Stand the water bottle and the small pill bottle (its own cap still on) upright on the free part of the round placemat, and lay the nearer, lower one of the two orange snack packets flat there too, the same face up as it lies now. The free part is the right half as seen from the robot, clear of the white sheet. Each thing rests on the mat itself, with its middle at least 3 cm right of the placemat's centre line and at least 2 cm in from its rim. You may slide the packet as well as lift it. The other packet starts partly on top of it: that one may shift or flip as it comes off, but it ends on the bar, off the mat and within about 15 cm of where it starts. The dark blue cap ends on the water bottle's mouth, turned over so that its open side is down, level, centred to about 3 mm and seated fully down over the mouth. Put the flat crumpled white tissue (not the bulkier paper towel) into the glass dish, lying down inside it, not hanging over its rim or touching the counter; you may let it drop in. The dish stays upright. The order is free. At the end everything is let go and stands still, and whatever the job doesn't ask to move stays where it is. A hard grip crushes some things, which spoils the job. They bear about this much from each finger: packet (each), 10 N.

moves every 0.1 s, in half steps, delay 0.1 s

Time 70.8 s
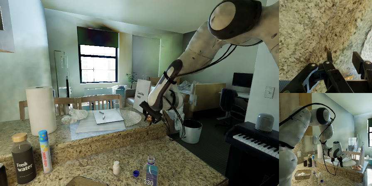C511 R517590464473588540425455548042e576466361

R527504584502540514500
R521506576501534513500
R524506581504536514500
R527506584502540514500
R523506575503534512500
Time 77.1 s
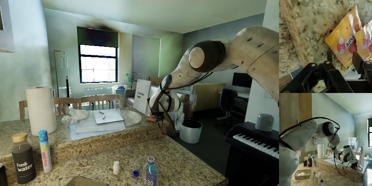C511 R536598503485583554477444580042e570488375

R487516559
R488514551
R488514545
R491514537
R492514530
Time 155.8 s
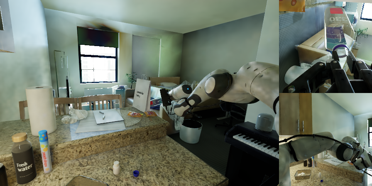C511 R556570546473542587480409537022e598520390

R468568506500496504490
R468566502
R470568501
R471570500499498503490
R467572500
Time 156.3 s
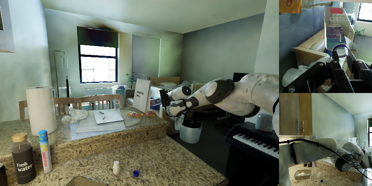C511 R554571549471539587481408535022e598531390

R467570495
R471570489e463560486
R471568485e471544489
R466562483
R461558482
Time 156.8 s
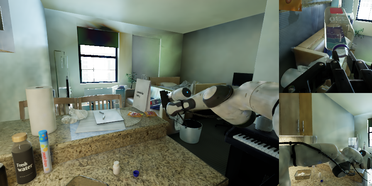C511 R555573551471538588481408534022e595538389

R459558481
R464552483
R477536488
R494514496
R505498502
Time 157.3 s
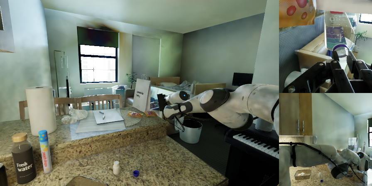C511 R549581548470541586481409536022e592542388

R508492503
R505492502
hold
hold
hold
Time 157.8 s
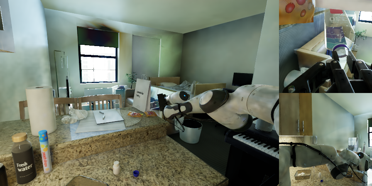C511 R550580549470540587481408536022e592543388

R494502496
R489502494
R481502491
R475502489
R475500487
R478498486
R484498483
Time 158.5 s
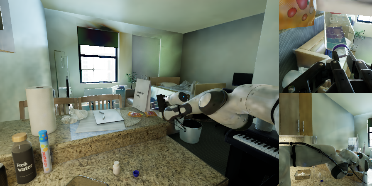C511 R548581548470539587481408534022e591542388

R489498481e515432513
R491500480494498501490e510426513
R492502477494498501490
R490504478493498503490
R489506476491500504490
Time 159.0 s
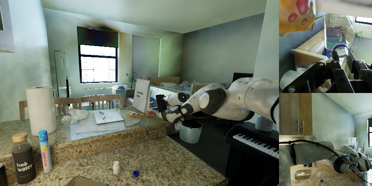C511 R547580546470537588479408532022e592536389

R491506476491500504490
R490506474493502503490
R490504474493502503490
R490506474491502504490
R490506474491502504490
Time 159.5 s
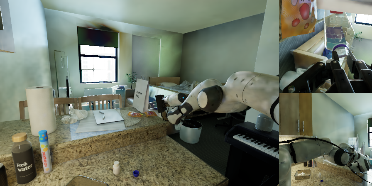C511 R545580543469537588479407532022e590530389

R494506472491502504490
R496506476493502503490
R495506480493502503490
R497506484493502503490
R496506486491500504490
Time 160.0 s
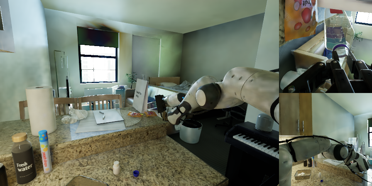C511 R544579541470537588479408532022e588525389

R497508488493500503490
R497508488493500503490
R497508488493500503490
R496506491
R497504493
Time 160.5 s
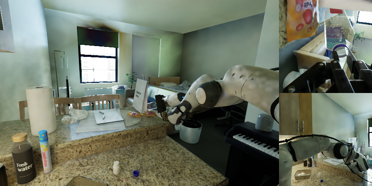C511 R544580540469539587481408534022e588523389

hold
hold
R503502503
R502502504
R502500504
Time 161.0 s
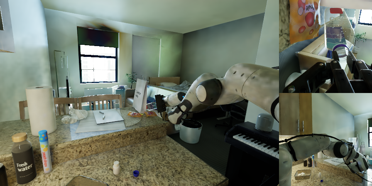C511 R544580539469540586481409536022e588522389

hold
hold
hold
hold
hold
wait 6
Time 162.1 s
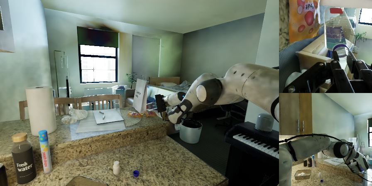C511 R544580539469540586481409536022e587522389

hold
R498504501
R492500493500506496490
R486498484499514494490
R478494475498520490490
R471488465496522491490
R482482460495524489490
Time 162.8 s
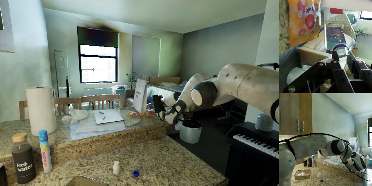C511 R540581539475541588481409537022e579521387

R501480460492526488490
R517478459490528487490
R521478460490528487490
R525478458489528490490
R527478457490528492490
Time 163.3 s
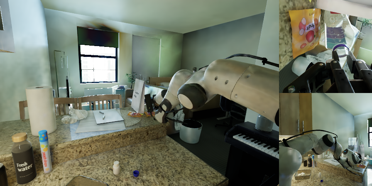C511 R533579533489545589478412542022e561515379

R533480456489524494490
R541480455489520494490
R548482456489514496490
R553482458490512498490
R550484464493510499490
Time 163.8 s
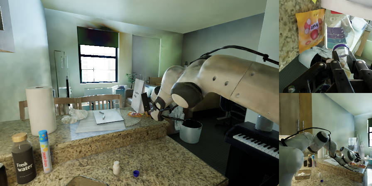C511 R532577528498549587478415548022e552510372

R546484466493508499490
R540482467493506499490
R539482465492504497490
R534482469494504496490
R532484468494502496490
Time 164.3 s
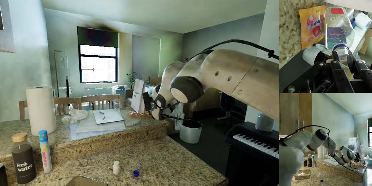C511 R535576525501551586479416550022e551506370

R532484468494502496490
R533484467494502496490
R531484471494502496490
R528484474495500498490
R527486477
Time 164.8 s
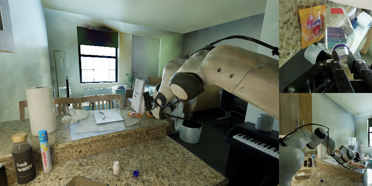C511 R536576522502553585479417552022e550503369

R526486479
R523488483
R523488483
R519490485
R517492488
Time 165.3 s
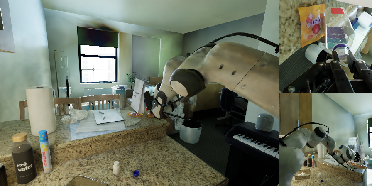C511 R538574521502554584478418553022e550500368

R512498492
R507502497
R503504501
R502504504
R500502504
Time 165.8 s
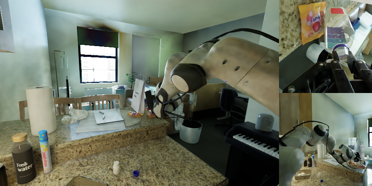C511 R539574519502555584478419554022e551497368

R501500506
R499500507
R499500507
R499500507
R499500507
R498500505
R498500505
R498500505
R498500505
R498502505
R497502503
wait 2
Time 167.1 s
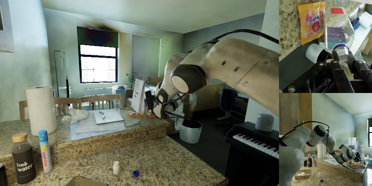C511 R539574520502554584478418553022e551498368

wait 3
R505480502
R509460505
R515440495
R522426481
R527422459
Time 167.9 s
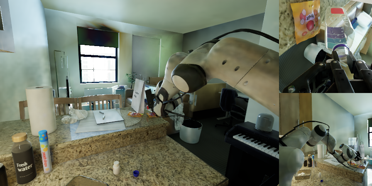C511 R540569521501553585478417552022e552496368

R532428435
R513446413497502499490
R490462397500502500490
R463486394503502501490
R446504397504504505490
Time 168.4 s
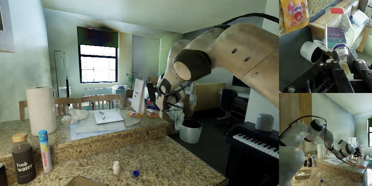C511 R541557515502550586478416549022e550487361

R443512407508506507490
R445512417510506508490
R449510427514506507490
R450508433516506506490
R450506435517506508490
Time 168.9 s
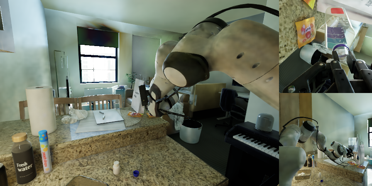C511 R526559501500547588481413546022e538489347

R449504437517506508490
R448500438517506508490
R449498440519508507490
R448498449519508507490
R448500458519508507490
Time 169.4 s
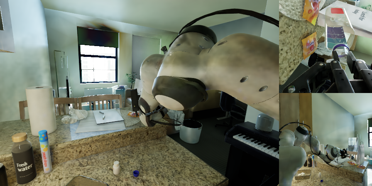C511 R513562490499540592484409539022e527500335

R471498474513506505490
R477498502511506504490
R483498525509506505490
R488492532509506505490
R488492536506506504490
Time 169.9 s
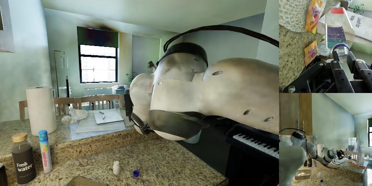C511 R505565486500534594486407534022e522512327

R492494535506506504490
R493494534504504505490
R494492531504504505490
R496490526502504505490
R497488523502504505490
